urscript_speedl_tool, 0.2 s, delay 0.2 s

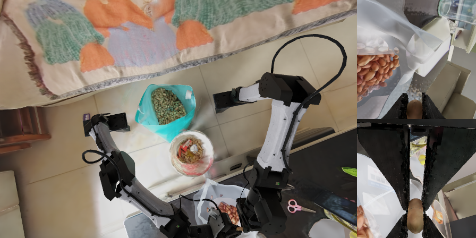R 203 617 -311, 99 16 3, 15 -82 -55, 15. L 232 616 -301, -6 57 -82, 13 -81 -57, 15. Camera 1168, 0 99 13, 100 0 0

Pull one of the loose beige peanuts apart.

speedl(in_tool([-0.008, -0.028, -0.005, -0.04, -0.25, 0.80]), a=5) # right
rq_move(224) # right
speedl(in_tool([0.020, -0.032, 0.020, -0.03, -0.06, 0.46]), a=5) # left
rq_move(225) # left
